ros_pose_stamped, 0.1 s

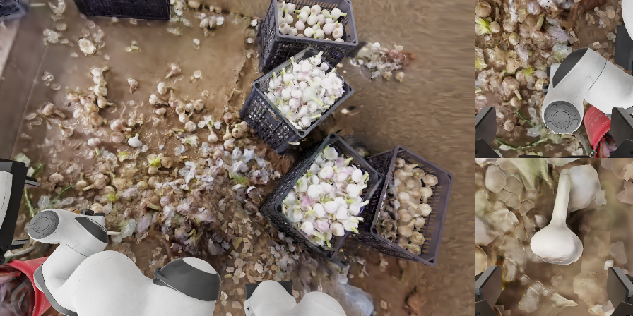R 268 388 98, -11 8 -99, -99 -4 11, 77. L 325 266 630, -3 2 -100, -100 1 3, 85. Camera 307 -27 1067, 24 -14 -96, -4 -99 14
right_pose: {position: {x: 0.2676, y: 0.3881, z: 0.0983}, orientation: {x: 0.719, y: -0.692, z: -0.068, w: 0.009}}
right_gripper: {position: 0.0772}
left_pose: {position: {x: 0.3249, y: 0.2661, z: 0.6296}, orientation: {x: 0.705, y: -0.709, z: -0.017, w: 0.005}}
left_gripper: {position: 0.0850}

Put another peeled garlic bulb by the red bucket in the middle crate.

right_pose: {position: {x: 0.2636, y: 0.3874, z: 0.0692}, orientation: {x: 0.719, y: -0.692, z: -0.068, w: 0.009}}
right_gripper: {position: 0.0771}
left_pose: {position: {x: 0.3250, y: 0.2661, z: 0.6295}, orientation: {x: 0.705, y: -0.709, z: -0.017, w: 0.005}}
